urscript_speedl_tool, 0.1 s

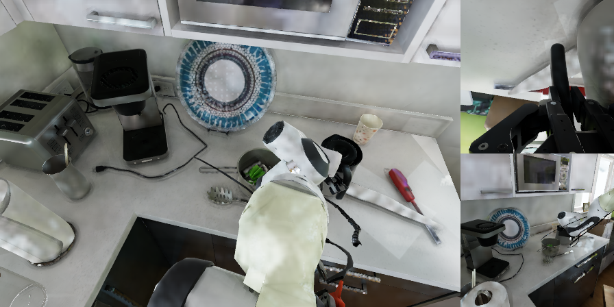R 353 673 429, 72 69 -1, -6 7 100, 19. Camera 798, 0 77 64, 100 0 0

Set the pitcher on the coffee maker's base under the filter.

speedl(in_tool([-0.040, -0.006, -0.037, 0.00, 0.01, 0.02]), a=5)
rq_move(254)
